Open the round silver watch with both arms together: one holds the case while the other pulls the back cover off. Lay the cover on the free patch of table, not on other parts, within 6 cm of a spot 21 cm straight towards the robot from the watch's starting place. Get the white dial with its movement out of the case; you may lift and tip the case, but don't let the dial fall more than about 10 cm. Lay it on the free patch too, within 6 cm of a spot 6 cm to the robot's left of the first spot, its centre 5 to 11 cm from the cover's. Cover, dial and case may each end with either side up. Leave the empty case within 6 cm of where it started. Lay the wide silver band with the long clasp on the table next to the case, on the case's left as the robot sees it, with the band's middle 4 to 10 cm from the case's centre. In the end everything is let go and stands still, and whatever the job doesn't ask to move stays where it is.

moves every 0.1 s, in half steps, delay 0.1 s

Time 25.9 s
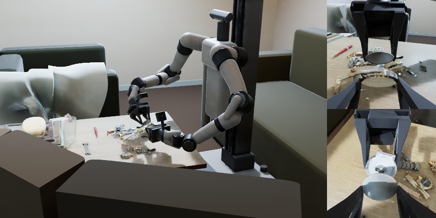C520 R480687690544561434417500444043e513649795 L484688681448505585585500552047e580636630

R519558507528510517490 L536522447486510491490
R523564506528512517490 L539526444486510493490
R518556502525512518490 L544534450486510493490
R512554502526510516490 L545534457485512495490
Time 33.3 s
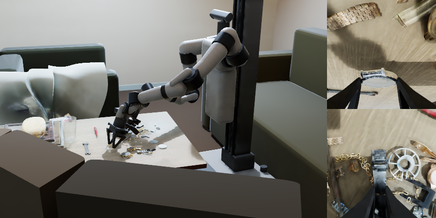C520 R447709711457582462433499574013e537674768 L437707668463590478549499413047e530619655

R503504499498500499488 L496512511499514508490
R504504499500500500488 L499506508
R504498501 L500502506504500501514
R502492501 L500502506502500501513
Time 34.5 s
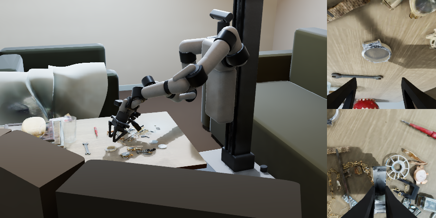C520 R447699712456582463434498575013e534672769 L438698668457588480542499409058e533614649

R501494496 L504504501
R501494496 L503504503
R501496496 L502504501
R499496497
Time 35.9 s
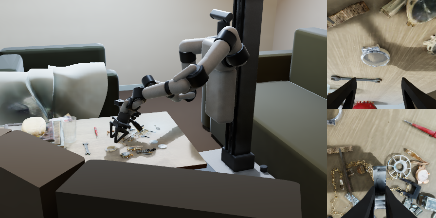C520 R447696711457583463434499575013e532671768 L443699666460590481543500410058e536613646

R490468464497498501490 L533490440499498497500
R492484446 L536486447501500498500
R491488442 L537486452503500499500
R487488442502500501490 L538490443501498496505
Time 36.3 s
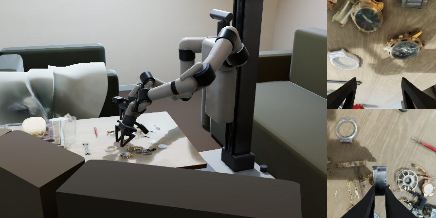C520 R446692700459582460432501573013e527669762 L450698654462590480545500411058e542610640

R485494437 L539492446501500496505
R488496428 L537490452503500497500
R490494456 L522492470
R489492455499500504490 L519492471
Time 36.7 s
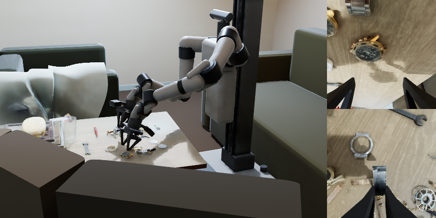C520 R446691688460583460431502572013e525666752 L457698644465591480547499412063e548606636

R483496447 L523492472501502498500
R485496429501500503490 L531492460501500496500
R488488451 L520492469
R490492452 L518492475501500498500
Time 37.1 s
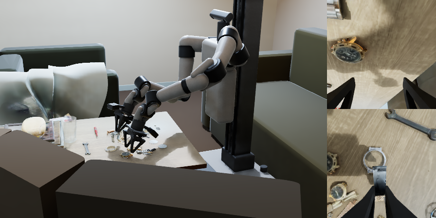C520 R444691676460582459430502572013e524663743 L462697638466592480548499412063e551604634

R488502445501500503490 L520492480503502497500
R494508428 L525490471503500497500
R496514435 L526490463501498496500
R502530443499500504490 L525492467501498496500
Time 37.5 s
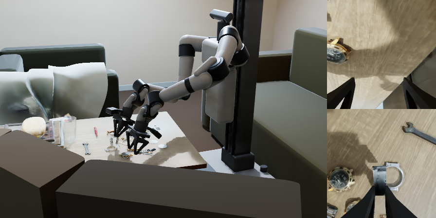C520 R443693664460582459429500571013e523659734 L466696633469593482549499413063e554602632

R505536462 L517494476
R491546471 L516494478503500497506
R470548470 L520494475504498495506
R474546478 L515492476504496495505
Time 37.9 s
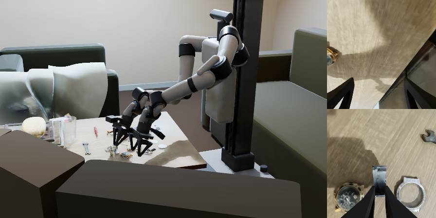C520 R442702656460582458429501570013e523655728 L470697629472595483550499413067e556601631

R484542486e475476493 L509490480503498497500
R494540498e480486503 L499488491
R502548513505502498490 L495488496
R505546521508502496490 L494490500
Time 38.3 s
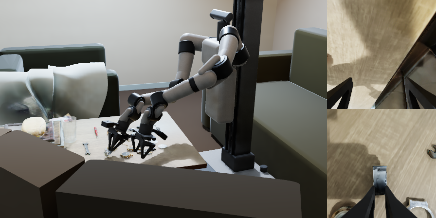C520 R438703650457579456428500570013e519651726 L472696626474595484551499414069e556600631

R510544525509502493490 L494490500
R512542526507502492519 L494490498
R514542526507502492519 L496492499
R511542528507504492517 L499496497
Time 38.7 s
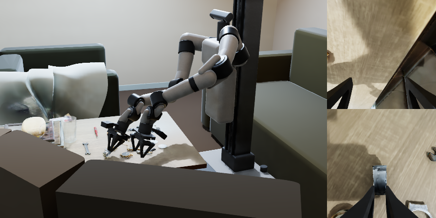C520 R439706652458580458429499570028e519651726 L472695626474595484550500414069e556600631

R505522515
hold
hold
hold
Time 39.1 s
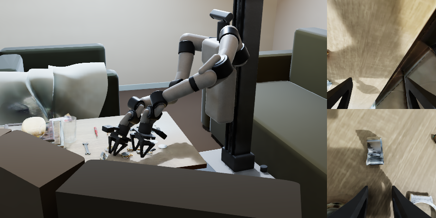C520 R440710654459582459429500571031e519652727 L472695626474595484550500414069e556600631

R497484501 L500488500
R499472502 L500476500
R505446504499500502516 L498458499
R512428507499498502516 L497450501
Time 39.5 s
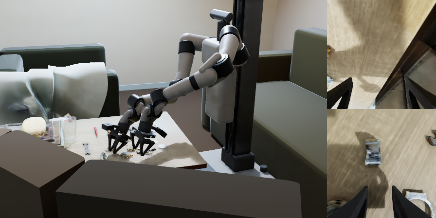C520 R440704655459582460430499571037e520652728 L471691627473595486550501414069e557597631

R518424521497498501525 L500442500
R522426533498500499518 L501438498
R516462521499500497509 L499462497
R508492503 L499486496
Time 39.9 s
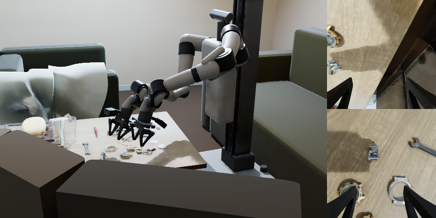C520 R442689660457581461431498572061e521655730 L471680626472595485550501414069e559592630

R508508496 L504502499
R506504496 L506508500
R506504496e495502509 L506506502
R504502495 L506508502
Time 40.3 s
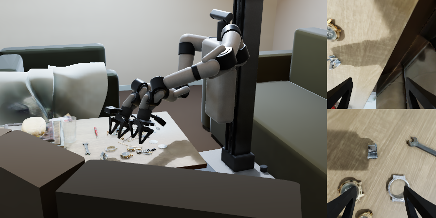C520 R444690659460582459430502571061e521655731 L470679626472595485550501414069e560591630

R495500502 L503506503
R496496501 L504506501
L502504501
hold
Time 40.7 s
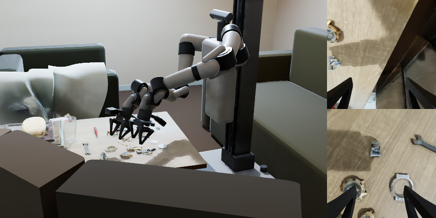C520 R444690659460582460430500571061e521656732 L471680626472595485550501414069e560592630

hold
hold
hold
hold
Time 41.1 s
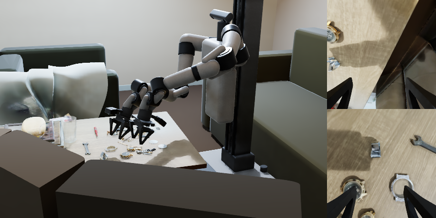C520 R444690659460582460430500571061e520655732 L471680626473595485550501414069e560592630

R493514491496498505492
R486526480493498508492
R482544472491500507487
R481552470491500507491
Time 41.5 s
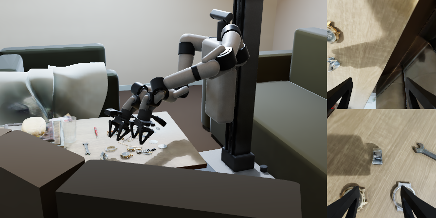C520 R441694655456578455428500570049e521655731 L471680626473595485550501414069e560592630

R488532481494500504495
R488520481496500505491
R480520478493500508491
R484524479494500506500
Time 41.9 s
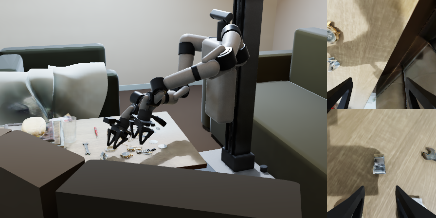C520 R438701650454574452428500569035e521655730 L471680626473595485550501414069e560592630

R489514490
R489506490496500505500
R486502486495500507500
R488510491496500505500e486490503
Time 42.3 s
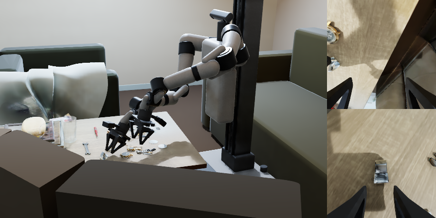C520 R437705648452572450428500569035e520653729 L471680626473595485550500414069e560592630

R492510493e485492505
R489504496496500505500
R491506495
R492508497
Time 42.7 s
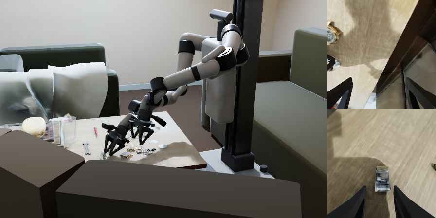C520 R435706647450569448428500569035e518651729 L471680626473595485550500414069e560592630

R494510498
R493498491
R494494494
R497494497
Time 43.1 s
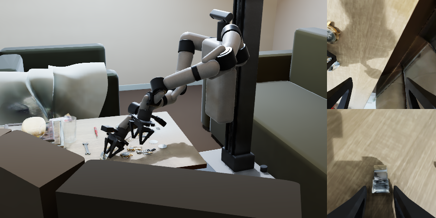C520 R435708646450570448428500569035e517650728 L471680626473595485550500414069e560592630

R498496499
R496496499e493494502
Re493494502
R498496499
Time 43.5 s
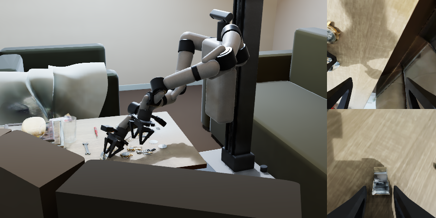C520 R434707646450569448428500569035e516650728 L471680626473595485550500414069e560592630

hold
hold
hold
hold
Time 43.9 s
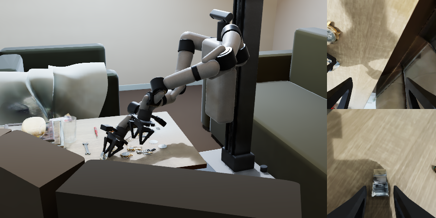C520 R434707646450569448428500569035e516650728 L471680626473595485550500414069e560592630

hold
hold
hold
hold
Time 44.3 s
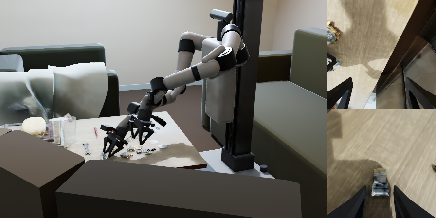C520 R434707646450569448428500569035e516650728 L471680626473595485550500414069e560592630

R498502499500500500495
R498506499500500500495
hold
hold
R496494499500500500478
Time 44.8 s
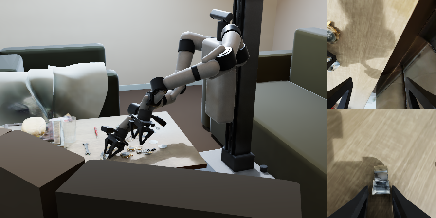C520 R435709646450570448428500569030e516649728 L471680626473595485550500414069e560592630

R496496499500500500478
R498498499500500500488
R500500500500500500488
R500500500500500500488
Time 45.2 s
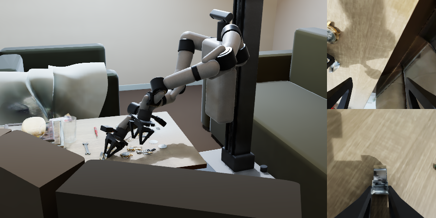C520 R434708646450570448428500569021e516649728 L471680626473595485550500414069e560592630

R499484497
R499472497
R498454495
R499448496
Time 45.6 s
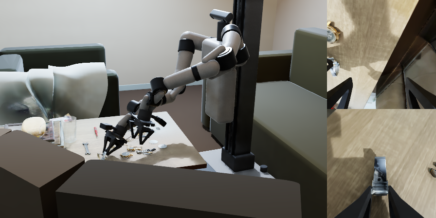C520 R433702645449569448428500569021e516649728 L471680626473595485550500414069e560592630

R496442499
R494440500
R492438497
R494438494
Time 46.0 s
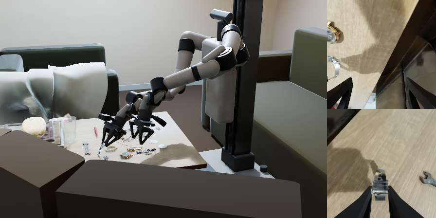C520 R432691645450569448428500570021e515648728 L471680626473595485550500414069e560592630

R498450495
R498458493e487486502
R500476494e488490504
R500490500
